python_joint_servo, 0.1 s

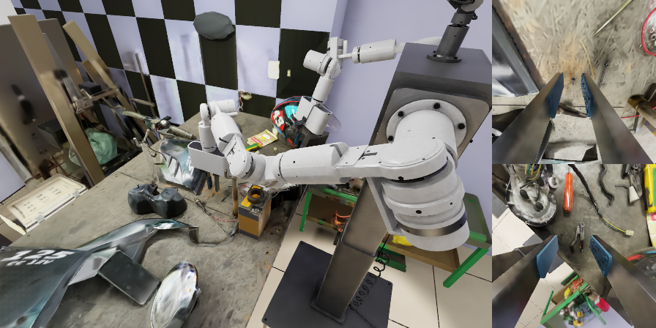R joints -17 84 20 -102 66 99 37, 333 -90 134, 17 21 -96, 77 -63 0, 44. L joints -146 -101 140 -44 -35 92 43, 555 214 38, 0 0 -100, -100 -9 0, 23. Camera 87 747 696, 41 -67 -62, -86 -51 0
right.servo_j([-0.304, 1.470, 0.356, -1.785, 1.147, 1.725, 0.651])
right.gripper.move(0.044)
left.servo_j([-2.557, -1.763, 2.439, -0.773, -0.605, 1.611, 0.753])
left.gripper.move(0.023)

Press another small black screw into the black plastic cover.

right.gripper.move(0.045)
left.servo_j([-2.545, -1.762, 2.446, -0.760, -0.602, 1.589, 0.766])
left.gripper.move(0.018)
